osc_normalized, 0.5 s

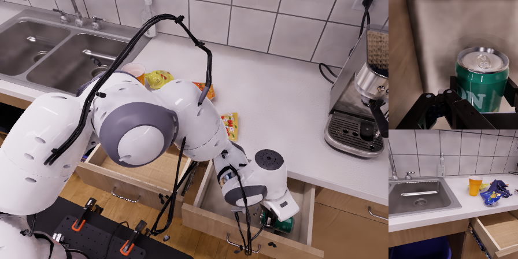R 409 -504 59, 1 -25 -97, 100 5 0, 58. Camera 3 -385 942, 59 24 -77, 38 -92 0

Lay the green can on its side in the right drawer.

[0.000, 0.001, 0.000, 0.000, 0.000, 0.000, 0.60]
